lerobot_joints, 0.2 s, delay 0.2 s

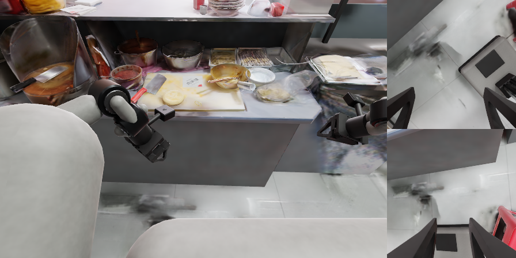R joints 3 35 33 -114 79 90 19, 479 -366 174, 48 24 -84, -11 -94 -33, 35. L joints -20 64 -26 -136 69 77 11, 415 178 177, 21 -19 -96, -67 -74 0, 75. Torso joints 683. Base. Camera 62 61 633, 70 0 -72, 0 -100 0
{"right_j1.pos": 3.1, "right_j2.pos": 35.0, "right_j3.pos": 32.8, "right_j4.pos": -113.6, "right_j5.pos": 79.1, "right_j6.pos": 89.6, "right_j7.pos": 19.3, "right_grip.pos": 39, "left_j1.pos": -20.2, "left_j2.pos": 64.1, "left_j3.pos": -26.1, "left_j4.pos": -135.7, "left_j5.pos": 69.4, "left_j6.pos": 76.8, "left_j7.pos": 11.0, "left_grip.pos": 84, "t1.pos": 683.1, "forward.pos": 0.0, "left.pos": 0.0, "turn_left.pos": 0.0}

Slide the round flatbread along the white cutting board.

{"right_j1.pos": 3.1, "right_j2.pos": 35.0, "right_j3.pos": 32.8, "right_j4.pos": -113.6, "right_j5.pos": 79.1, "right_j6.pos": 89.6, "right_j7.pos": 19.3, "right_grip.pos": 40, "left_j1.pos": -20.2, "left_j2.pos": 64.1, "left_j3.pos": -26.0, "left_j4.pos": -135.7, "left_j5.pos": 69.4, "left_j6.pos": 76.8, "left_j7.pos": 11.0, "left_grip.pos": 84, "t1.pos": 683.1, "forward.pos": 20.1, "left.pos": -0.2, "turn_left.pos": 0.0}
